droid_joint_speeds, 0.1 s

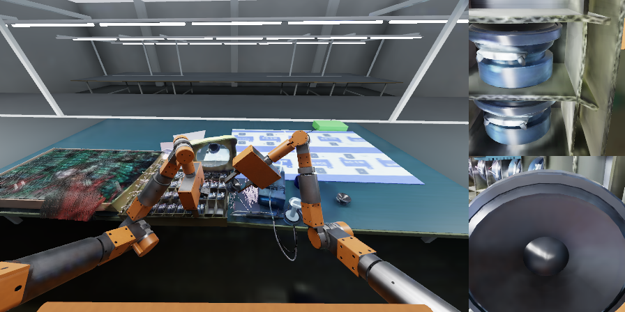R joints 152 -100 -94 -77 50 117 44, 475 3 194, 1 71 -71, -1 -71 -71, 59. L joints -135 -99 132 -104 -37 136 24, 454 149 103, 1 -5 -100, -100 1 -1, 88. Torso joints 33. Base. Camera 54 0 612, 83 0 -56, 0 -100 0

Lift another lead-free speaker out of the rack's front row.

[0.00, 0.00, 0.00, -0.04, 0.01, 0.02, 0.00, 0.79, 0.00, 0.00, 0.08, 0.06, 0.04, 0.01, 0.00, 0.00, 0.000, 0.000, 0.000, 0.00]
